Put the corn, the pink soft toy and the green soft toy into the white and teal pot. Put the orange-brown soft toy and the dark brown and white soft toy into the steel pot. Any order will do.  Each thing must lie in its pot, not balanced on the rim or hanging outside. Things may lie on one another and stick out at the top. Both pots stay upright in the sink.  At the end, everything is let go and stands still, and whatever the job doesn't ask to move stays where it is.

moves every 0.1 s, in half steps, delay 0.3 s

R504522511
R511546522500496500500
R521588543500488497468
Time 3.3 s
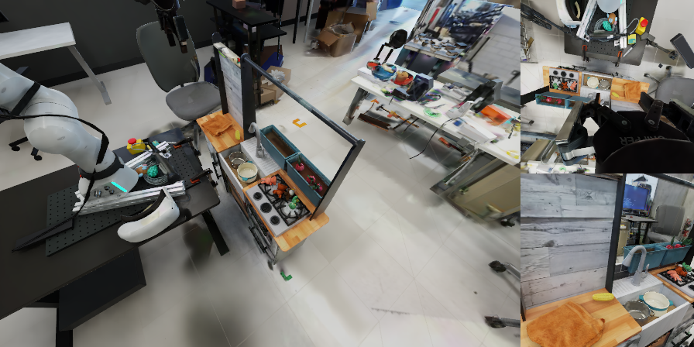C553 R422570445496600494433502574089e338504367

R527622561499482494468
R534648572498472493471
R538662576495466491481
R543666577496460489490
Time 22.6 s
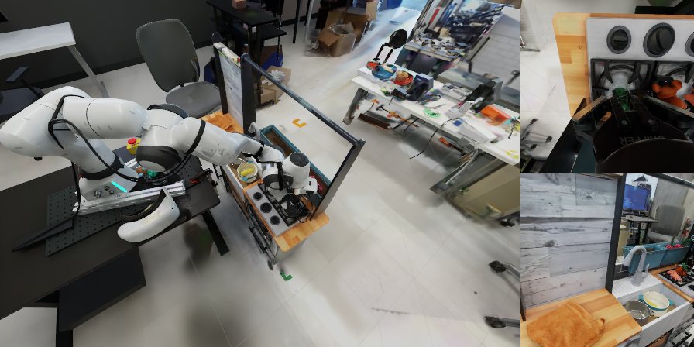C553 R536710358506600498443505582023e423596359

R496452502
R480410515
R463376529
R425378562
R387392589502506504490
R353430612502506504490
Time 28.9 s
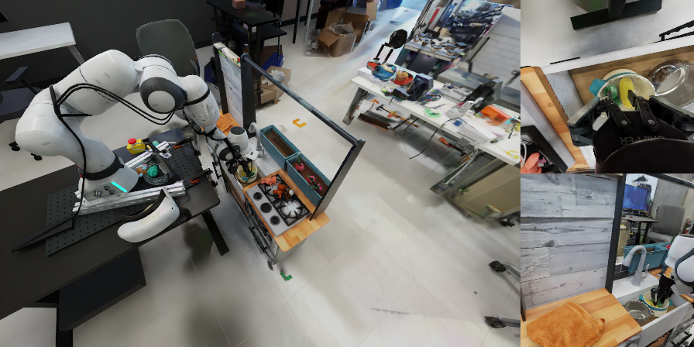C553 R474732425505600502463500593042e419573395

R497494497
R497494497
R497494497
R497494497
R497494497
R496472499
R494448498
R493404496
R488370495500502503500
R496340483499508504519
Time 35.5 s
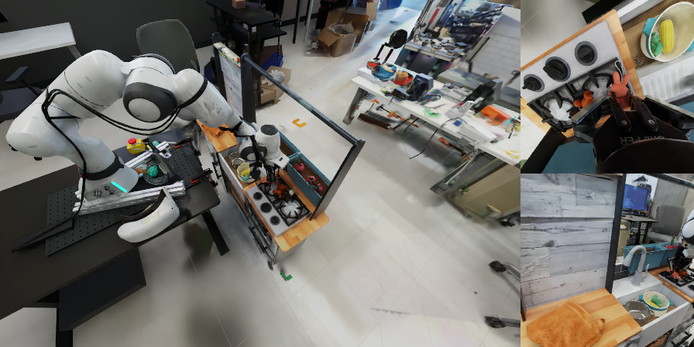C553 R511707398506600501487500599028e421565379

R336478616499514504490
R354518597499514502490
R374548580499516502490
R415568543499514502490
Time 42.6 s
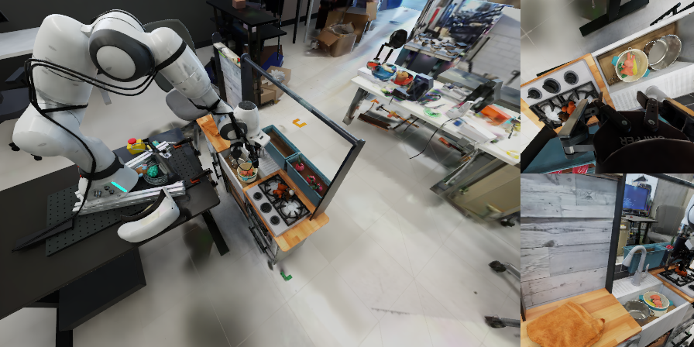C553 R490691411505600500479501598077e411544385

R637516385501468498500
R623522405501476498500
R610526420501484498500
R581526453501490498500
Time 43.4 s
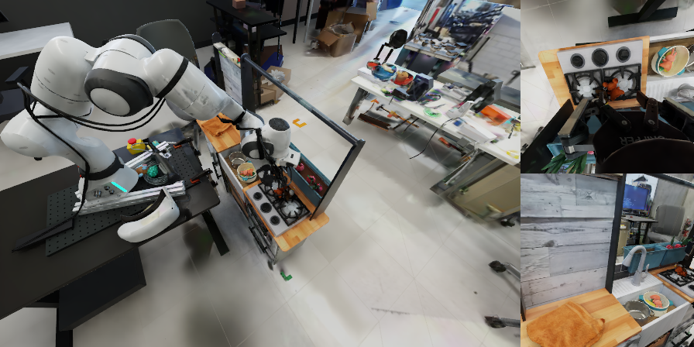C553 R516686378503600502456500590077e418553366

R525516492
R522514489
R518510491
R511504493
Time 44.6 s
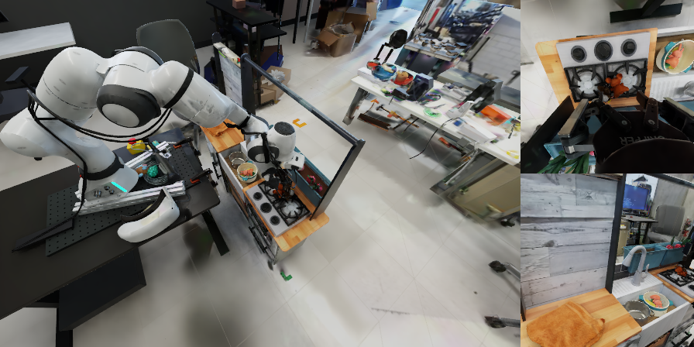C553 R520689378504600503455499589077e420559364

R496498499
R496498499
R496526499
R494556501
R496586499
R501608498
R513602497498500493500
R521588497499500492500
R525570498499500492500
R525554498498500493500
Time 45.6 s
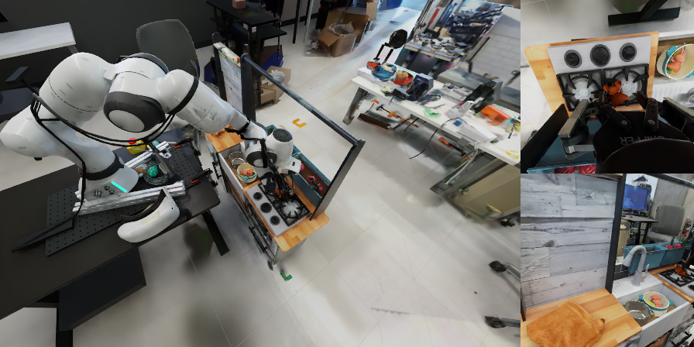C553 R516698378501600503455498589077e421563364

R527536496498500493500
R527524496498500493500
R525516498498500493500
R524512496498500493500
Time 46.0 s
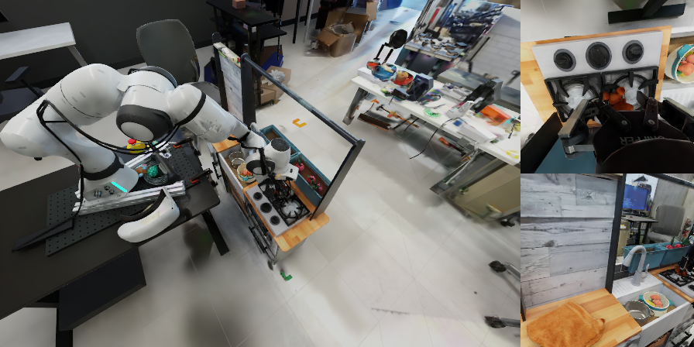C553 R516708378501600503455498589077e423570365

R521510497498500493460
R518510497498500493460
R515510497498500496460
R508508499498500496460
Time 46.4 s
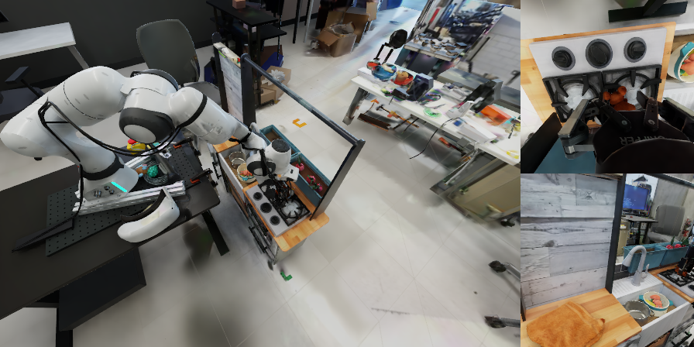C553 R517709378502600503455498589075e423572365

R506504499500500497460
R503502500501500498460
R500498500500500500464
R498498499500500500474
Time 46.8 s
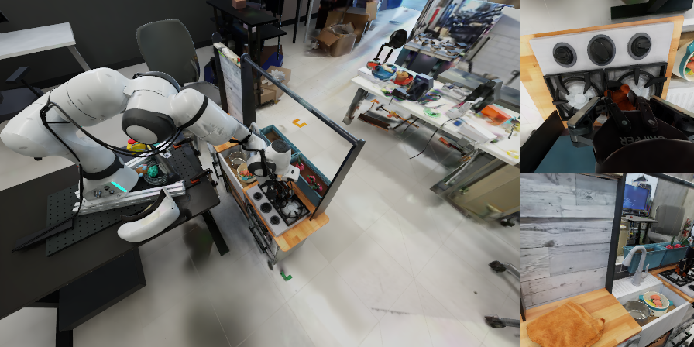C553 R519710378504600502454500589040e424574366

R498498499500500500477
R498498499500500500477
R498498499500500500477
hold
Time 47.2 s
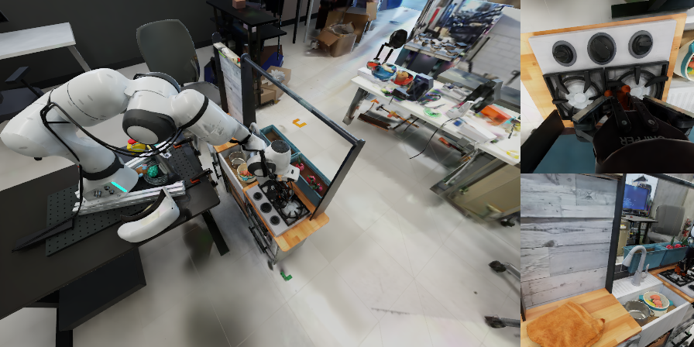C553 R520711378505600502454500589023e424574366

R496472499
R496446499
R479404513
R459368528
R415374567502498504490
R378394604501498506490
R347432631501498506490
R334462640
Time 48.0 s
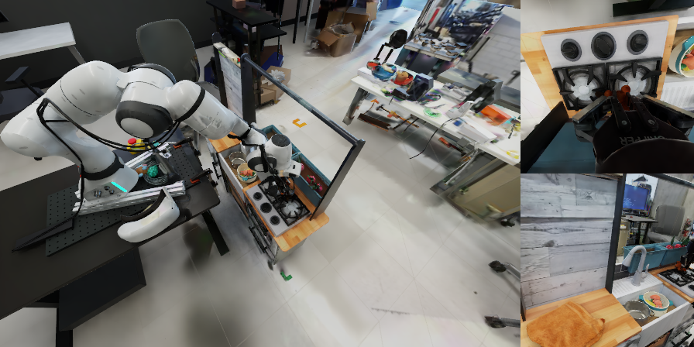C553 R520699380507600502453502588023e421565368

R333478639499500504490
R336482629499500504490
R343482620497498503490
R350482615
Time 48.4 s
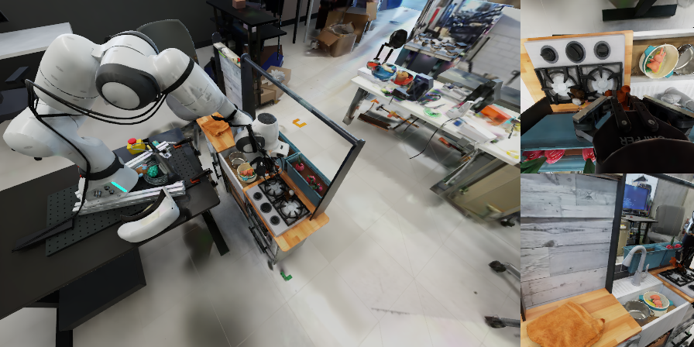C553 R505692399506600503451500587023e417552374

R354486613497498500490
R359494614
R363508612497500500490
R368522612497500500490
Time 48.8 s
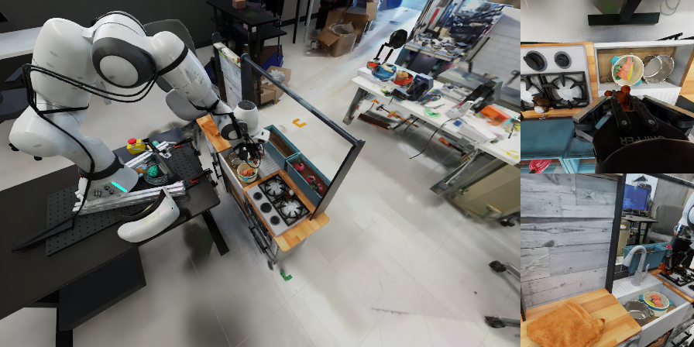C553 R485693421504600504449499586022e411545385

R384550599
R399578590496500499490
R433594559
R462604533
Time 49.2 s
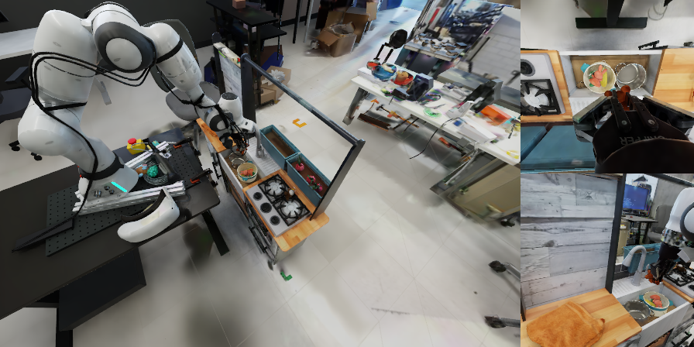C553 R463697444504600504447499584022e405544399

R490578512
R507548501
R511520499
R510504500
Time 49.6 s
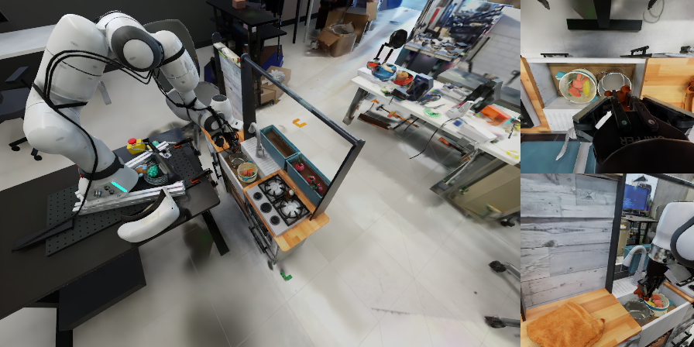C553 R453710452504600502445500584022e404550409

R503498503
hold
R494500498
R494500498
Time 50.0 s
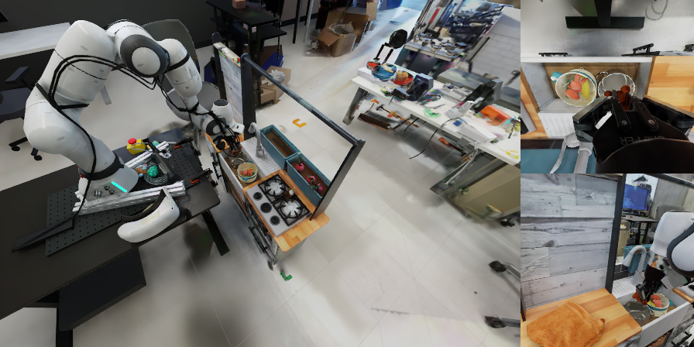C553 R455712452505600502446501584022e405554410

R494500498
R495500496
R495500496
R495500496
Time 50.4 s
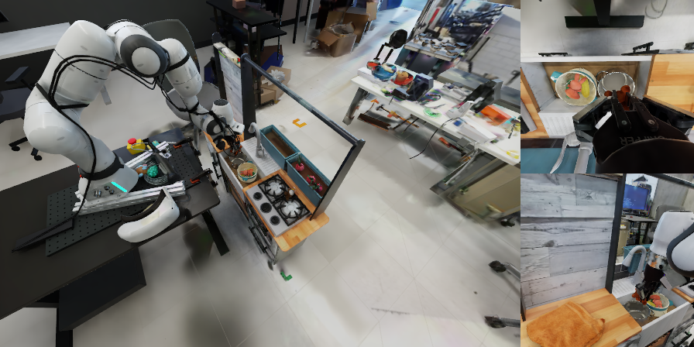C553 R455712452505600502447501585022e405554410

R495500496
R495500496
hold
hold
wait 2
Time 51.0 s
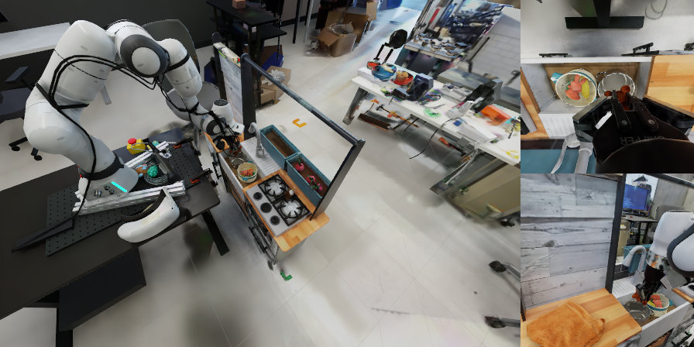C553 R454713452505600502447501585022e405554410

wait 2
R501528506
R502558507
R505588509
R510610516
R516604521
R521592522504500495490
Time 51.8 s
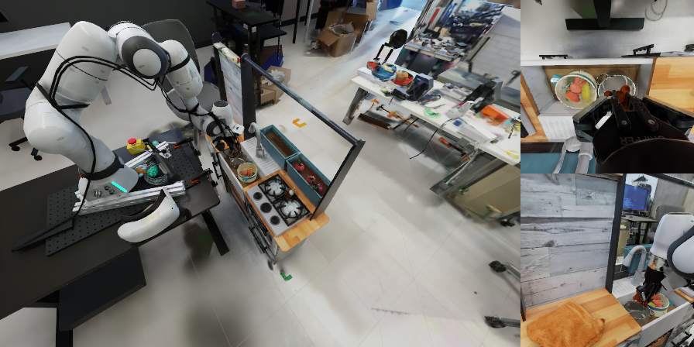C553 R453715451504600501447501585022e406556410

R522572524505498494490
R521558522505498494490
R519540521505498494490
R517526520504498495490
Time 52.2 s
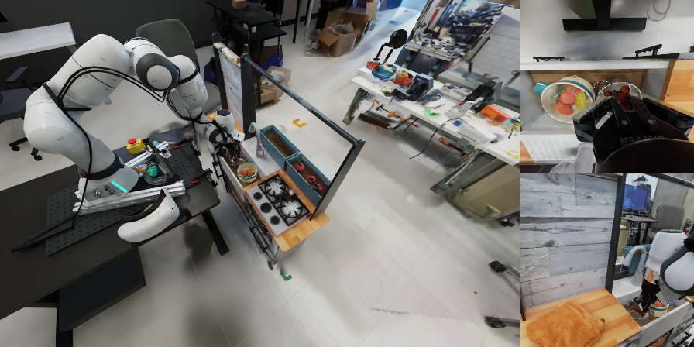C553 R453728451502600501447501585022e408567412

R516516516504498495520
R514510514504498495520
R510508513504498495520
R508510512503498497513
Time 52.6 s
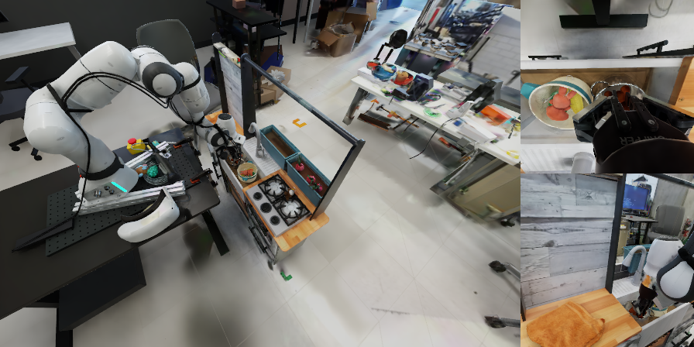C553 R454733452502600501447500585022e409572413

R507510511
R505508507
R503506505
hold
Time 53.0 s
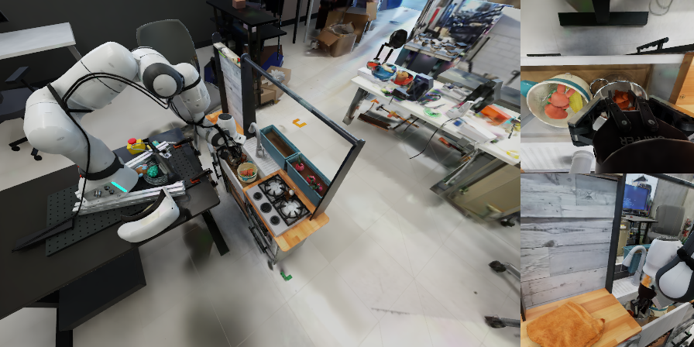C553 R455733453503600502447500585042e409573413

hold
hold
R501496498
R501498496
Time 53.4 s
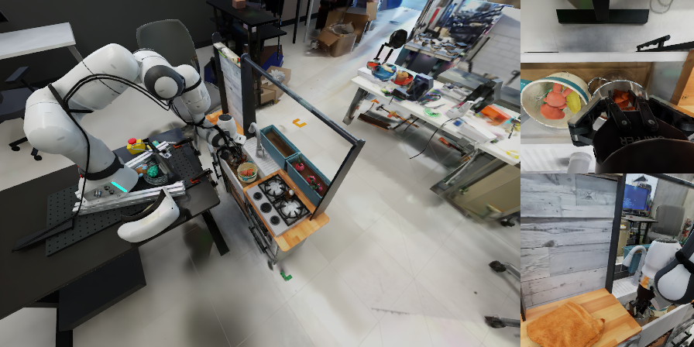C553 R455734454504600503446500584042e409574413

R501498496
R501498496
R501498496
R500498497
R500498497
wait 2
R497474497
R497450497
R494406495
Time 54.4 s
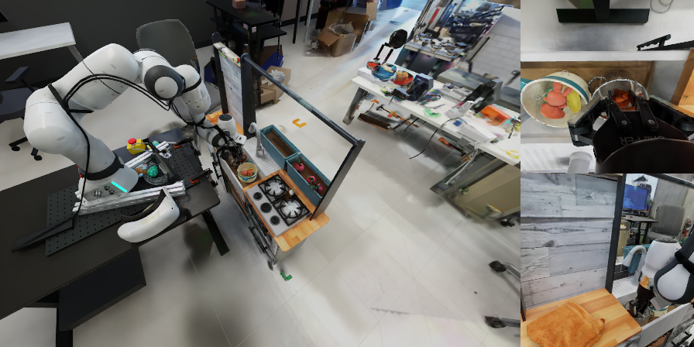C553 R456734454504600503446500584042e409574413

R489366491
R491332477499502502517
R492314462499504502517
R511318434497506503515
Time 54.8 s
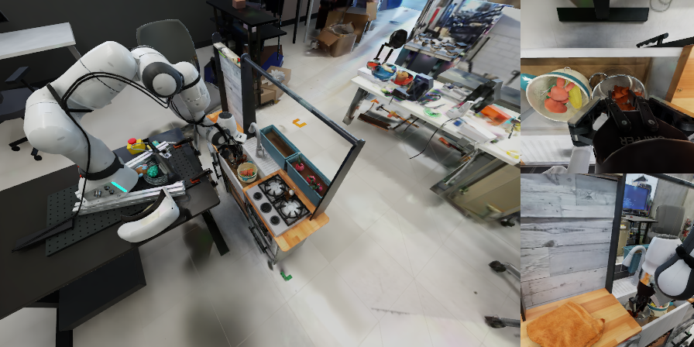C553 R457729455505600504446500584042e408570413

R528332406497506503506
R552368382497506503500
R569400370500506503500
R579436368502508504500
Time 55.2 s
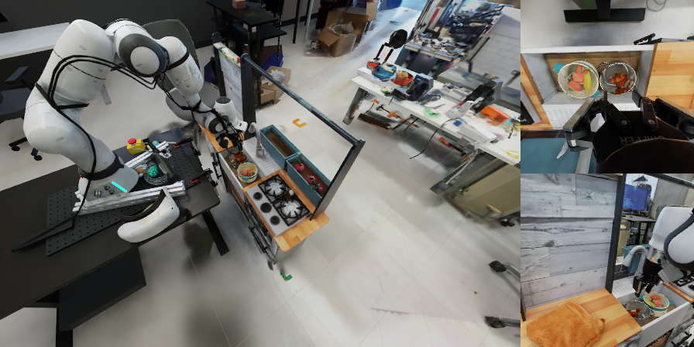C553 R462706452508600504448501586059e405552408

R586462371503508503500
R593480379503508503500
R600490386503508503500
R608494392504506501500
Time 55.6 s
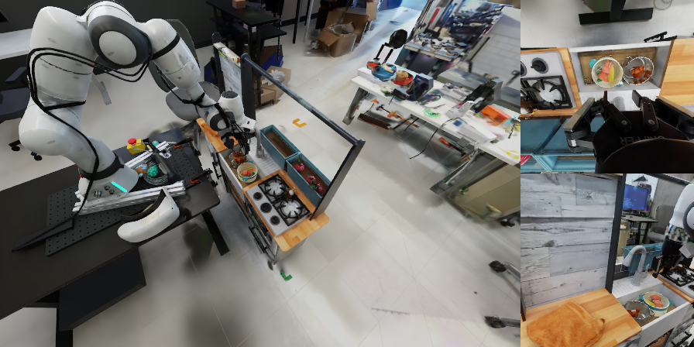C553 R475691433509600503452502588059e405540395

R615500396504506501500
R620506397504508501500
R622510396506508499500
R625512396506506499500
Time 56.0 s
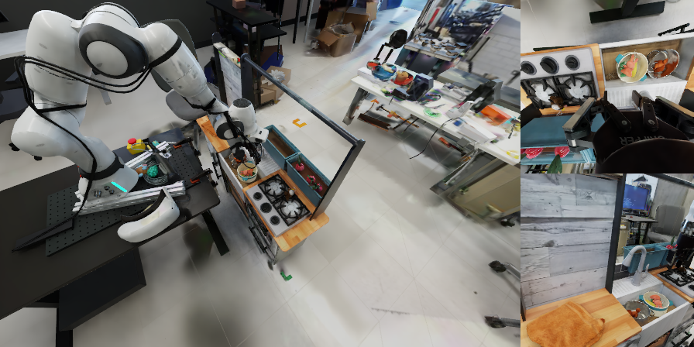C553 R491688412511599503456502590059e409541384

R627512395507506501500
R628512396507506501500
R630512397507506501500
R613512414504504501500
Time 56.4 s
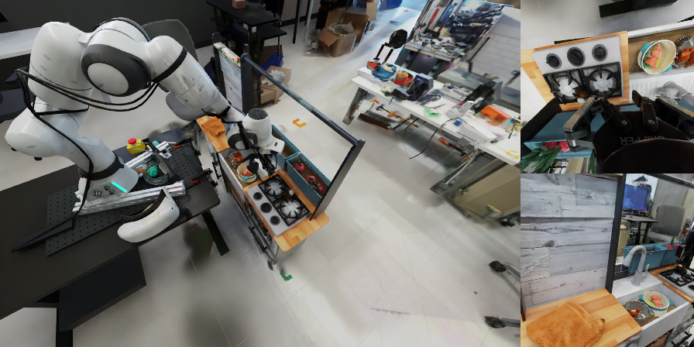C553 R510687391513599503460503592059e415548373

R596514431
R565514466
R540514489
R523512504
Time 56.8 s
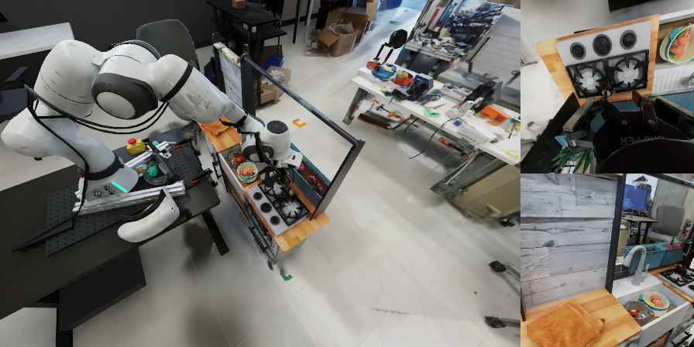C553 R524687377513599503462502593059e419556367

R513508506
R509506502
R507504498
R505502497
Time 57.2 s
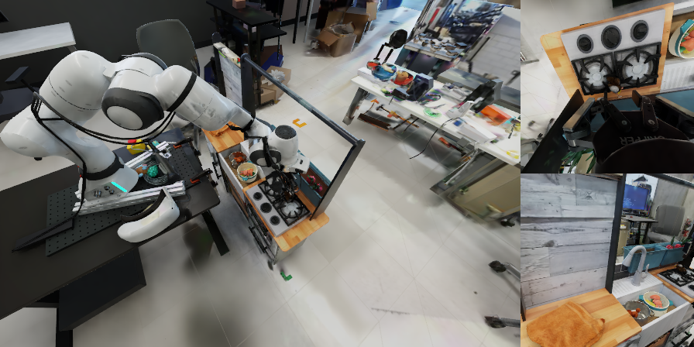C553 R529688374513599503462502593059e421562365

R504502495
R501502496
hold
hold
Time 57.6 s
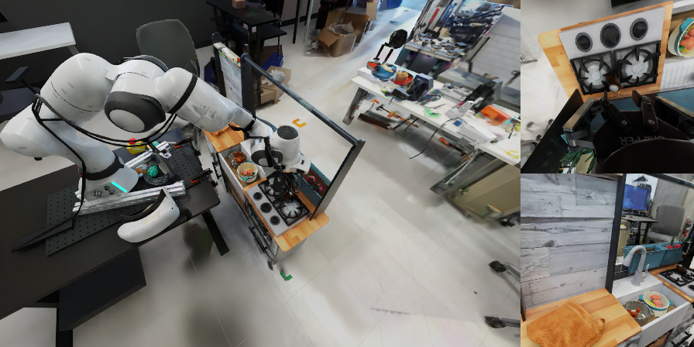C553 R530688374513599505462500593059e421563364

hold
hold
hold
hold
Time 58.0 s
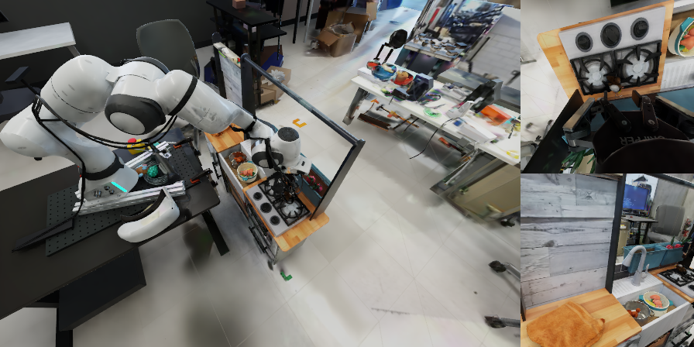C553 R531689374512599505463500593059e422564364

hold
R499528494500492500500
R498558490500486500500
R502588491500484500500
R509606492500486497500
R518598497501492496500
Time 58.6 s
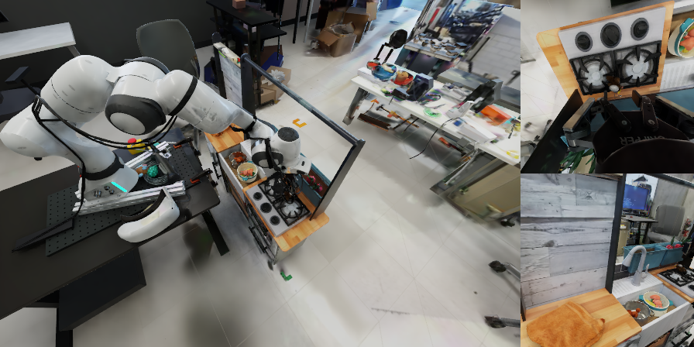C553 R530690374512599505461500592059e422565364

R526582500499496494500
R529562503501498493500
R530546501499498492500
R527530502498498493500
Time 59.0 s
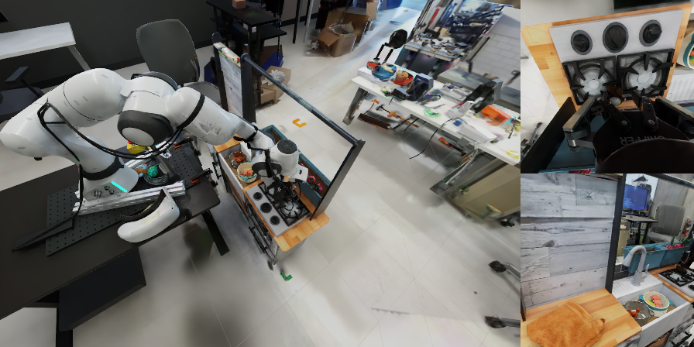C553 R528705373509599506455498589059e424575363

R523518501498498493500
R519508503
R516502503
R513500503498500496460
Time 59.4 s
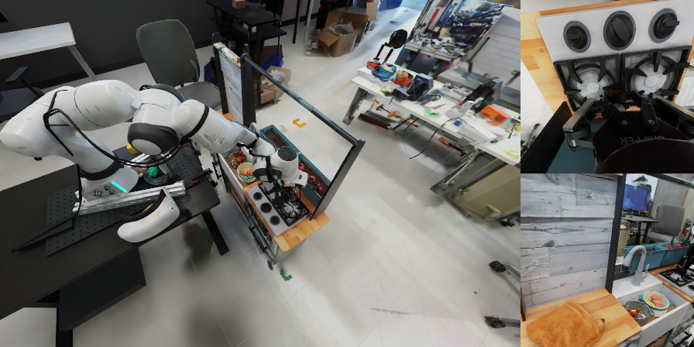C553 R530710373510599507455498589059e424582363

R510500503498500496460
R506502502498500496460
R504502501500500497460
R503504500498500499462
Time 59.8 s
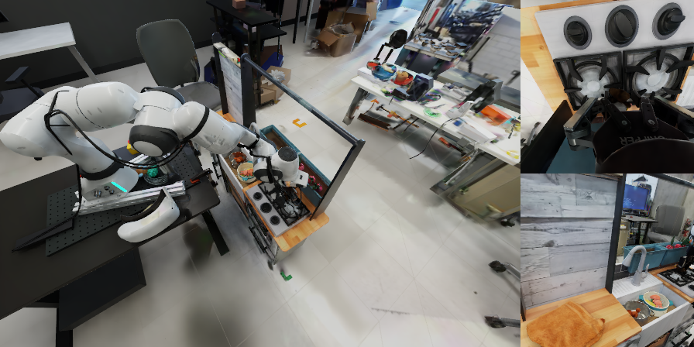C553 R531710373511599507454499589047e424583363

R500502500500502500468
R500502500500502500468
R500502500500502500468
hold
